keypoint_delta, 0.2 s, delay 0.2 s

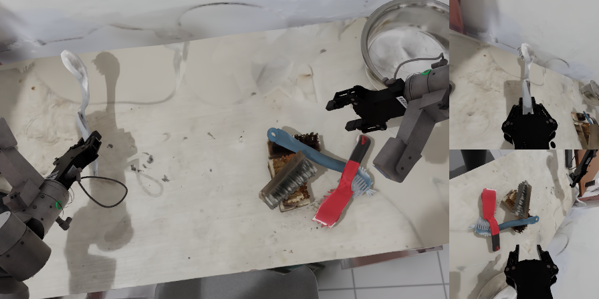R 186 725 295, -56 81 13, -70 -56 45, 48. L -274 772 270, 18 56 81, 84 -51 17, 23. Camera 850, -3 95 31, 100 3 0

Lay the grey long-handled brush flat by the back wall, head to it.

R532506508534508455517528466 L484501514442534488478502493
